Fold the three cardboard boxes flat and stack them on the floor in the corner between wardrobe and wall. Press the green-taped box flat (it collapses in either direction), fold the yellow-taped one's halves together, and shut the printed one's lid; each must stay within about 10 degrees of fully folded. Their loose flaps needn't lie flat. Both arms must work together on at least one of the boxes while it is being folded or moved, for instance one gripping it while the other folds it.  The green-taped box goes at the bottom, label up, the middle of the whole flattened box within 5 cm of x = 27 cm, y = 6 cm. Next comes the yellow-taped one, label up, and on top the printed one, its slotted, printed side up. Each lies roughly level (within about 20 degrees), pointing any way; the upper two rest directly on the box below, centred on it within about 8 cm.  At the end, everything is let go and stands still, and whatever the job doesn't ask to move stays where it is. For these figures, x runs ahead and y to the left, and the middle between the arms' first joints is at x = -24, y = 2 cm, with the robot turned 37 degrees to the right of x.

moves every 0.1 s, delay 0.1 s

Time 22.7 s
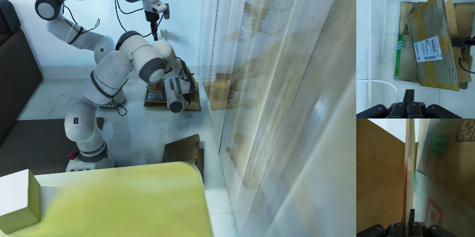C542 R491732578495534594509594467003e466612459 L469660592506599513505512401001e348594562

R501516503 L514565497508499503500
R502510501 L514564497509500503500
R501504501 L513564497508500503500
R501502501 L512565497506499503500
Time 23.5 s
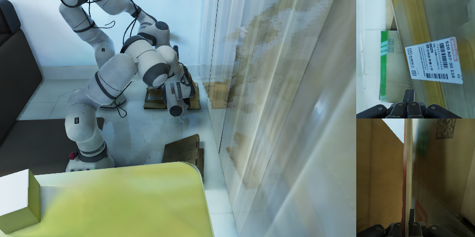C542 R491736579495533594509594467003e469616460 L475715590498597526505526404001e385579563

R500502500 L503545500
R500502500 L502531500
L503519502
L501521500
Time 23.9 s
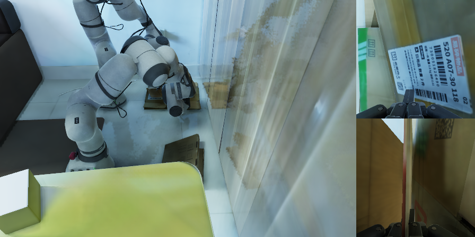C542 R491736579495534594509594467003e469617460 L475731591498596526505526404001e404577567

L501518499
L501513499
R500500500 L500500500
hold
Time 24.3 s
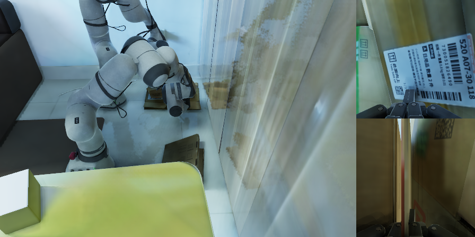C542 R491737579495534594509594467003e469617460 L476735591499596527505527404001e411578570

L499499499
hold
hold
R500501500500500500514
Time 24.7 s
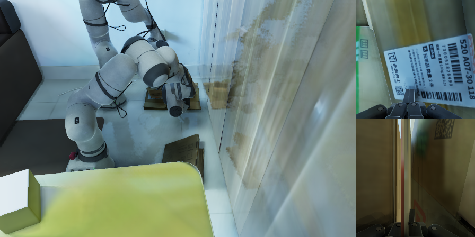C542 R491737579495534594509594467003e469617460 L476735591499596527505527404001e410578569

R500502500500500500510
R500501493500500500509
R501499486
R502495472 L500501500
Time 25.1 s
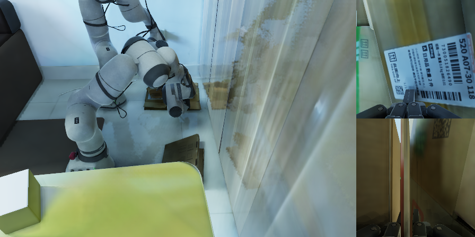C542 R491738577495534594508594466013e469616459 L475735590499596526505527404001e410578569

R502492464 L500502501
R501491462 L501502501
R500492464 L501502501
R500494457499500498540 L502485501
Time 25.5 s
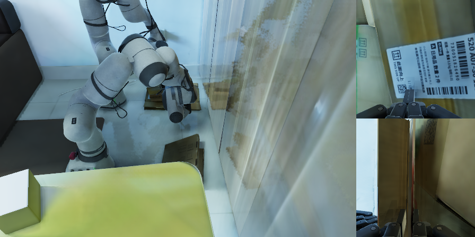C542 R492735562496534594509594467013e467609451 L475735590499597526505526404001e407578568

R500494448498501496540 L501469501
R499492438497503495540 L499451501
R498492435496503494531 L497447499500500501500
R499489434496503493521e469469483 L501443500495499505500
